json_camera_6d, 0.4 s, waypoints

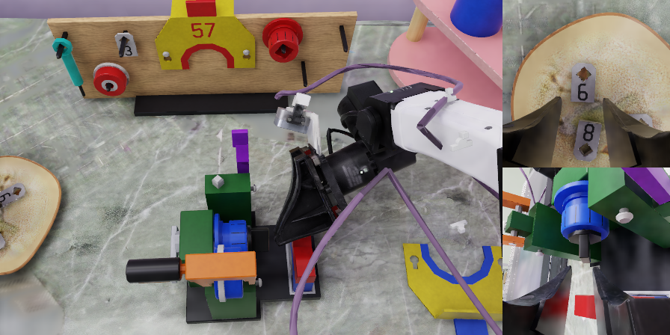R 41 83 643, -90 43 5, -4 -20 98, 23. L -411 37 753, 60 1 80, 56 71 -43, 46. Camera 706, -1 -51 -86
{"right": {"position": [0.041, 0.083, 0.643], "rotation": [-0.430, -0.881, -0.198, -0.038, -0.201, 0.979], "gripper": 0.023}, "left": {"position": [-0.411, 0.037, 0.753], "rotation": [0.579, -0.700, -0.418, 0.556, 0.714, -0.425], "gripper": 0.046}}

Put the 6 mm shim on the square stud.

{"right": {"position": [0.041, 0.083, 0.643], "rotation": [-0.430, -0.881, -0.198, -0.037, -0.203, 0.979], "gripper": 0.024}, "left": {"position": [-0.404, 0.042, 0.769], "rotation": [0.599, -0.677, -0.427, 0.534, 0.735, -0.417], "gripper": 0.046}}
